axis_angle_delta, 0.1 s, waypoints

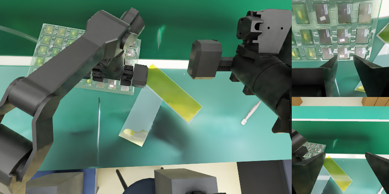R 350 -219 273, 76 2 -65, 2 -100 -1, 85. L 361 10 35, -4 1 -100, -16 -99 0, 33. Camera 156 -14 590, 27 -13 -95, -3 -99 12

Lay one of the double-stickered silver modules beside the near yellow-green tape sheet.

right position: 0.0 0.0 0.1; rotation: 0.09 -0.90 0.43 0.1
left position: 0.2 0.4 -1.4; rotation: 0.18 0.96 -0.20 0.5; gripper: 3.4
